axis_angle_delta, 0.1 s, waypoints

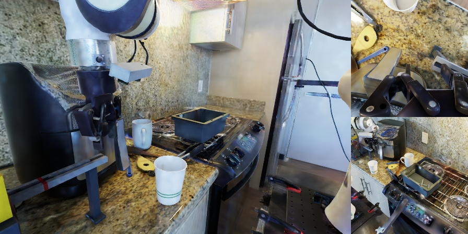R 552 306 155, 1 -8 -100, -41 91 -7, 56. Camera 205 535 319, 53 -81 -25, -83 -55 3

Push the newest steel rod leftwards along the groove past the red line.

position: -1.2 -1.6 -0.8; rotation: 0.03 -0.03 -1.00 23.6; gripper: 5.5
